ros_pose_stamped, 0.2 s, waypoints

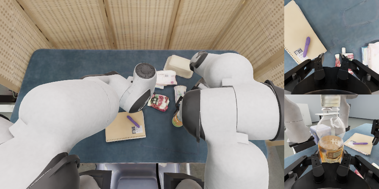R 351 -207 105, -75 57 -35, 61 79 0, 58. L 434 -13 89, 2 0 -100, 94 -34 1, 46. Camera 157 -7 857, 38 0 -92, 4 -100 2
right_pose: {position: {x: 0.3515, y: -0.2068, z: 0.1047}, orientation: {x: -0.264, y: -0.777, z: -0.182, w: 0.541}}
right_gripper: {position: 0.0577}
left_pose: {position: {x: 0.4338, y: -0.0133, z: 0.0887}, orientation: {x: 0.819, y: 0.574, z: 0.008, w: 0.003}}
left_gripper: {position: 0.0461}

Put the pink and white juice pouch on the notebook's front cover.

right_pose: {position: {x: 0.3515, y: -0.2070, z: 0.1025}, orientation: {x: -0.264, y: -0.777, z: -0.181, w: 0.543}}
right_gripper: {position: 0.0173}
left_pose: {position: {x: 0.4606, y: -0.0240, z: 0.0826}, orientation: {x: 0.789, y: 0.615, z: 0.003, w: -0.005}}
left_gripper: {position: 0.0459}
